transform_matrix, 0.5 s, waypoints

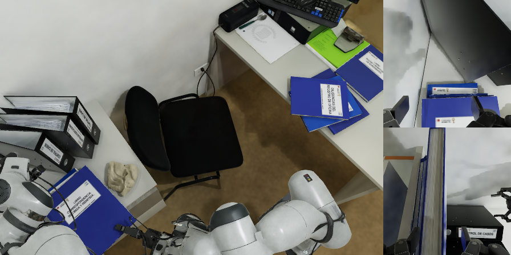R 399 281 37, 83 56 0, 0 0 100, 64. L 698 432 253, 41 4 -91, 10 -100 -1, 89. Camera 137 105 1358, 31 -23 -92, -60 -80 0
right matrix: -0.560 0.000 0.829 0.399 0.829 -0.002 0.560 0.281 0.001 1.000 0.001 0.037; gripper: 0.064
left matrix: 0.909 0.097 0.406 0.698 0.086 -0.995 0.045 0.432 0.408 -0.006 -0.913 0.253; gripper: 0.089

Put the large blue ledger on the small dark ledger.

right matrix: -0.559 -0.004 0.829 0.401 0.829 0.003 0.559 0.283 -0.005 1.000 0.002 0.033
left matrix: 0.908 0.095 0.407 0.698 0.085 -0.995 0.042 0.432 0.410 -0.003 -0.912 0.253
